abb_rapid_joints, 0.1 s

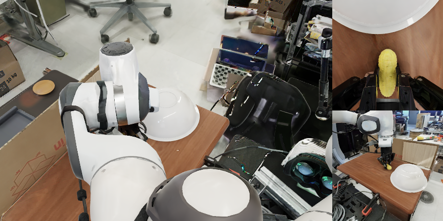R joints 68 79 -76 -117 86 107 53, 564 -20 14, 0 -1 -100, -99 17 0, 27. Camera 151 407 790, 38 -56 -73, -83 -56 0
MoveAbsJ [68.0,79.2,-76.4,-117.0,86.0,107.5,52.5], vmax, fine, tool0;
g_MoveTo 26.6;

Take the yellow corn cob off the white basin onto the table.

MoveAbsJ [67.9,78.7,-76.2,-116.9,85.2,107.5,52.8], vmax, fine, tool0;
g_MoveTo 0.0;
